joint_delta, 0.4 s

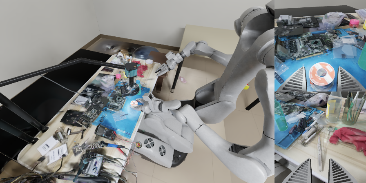R joints -120 -10 21 -138 -13 -47 53, 402 -264 67, 66 34 -67, 46 -89 0, 39. L joints 105 34 26 -124 -32 29 26, 487 92 29, 81 -22 -54, -26 -97 0, 68. Camera 288 576 748, 23 -63 -74, -94 -34 0

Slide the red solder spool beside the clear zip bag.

R500500500500500500500501 L498502495498494507493494
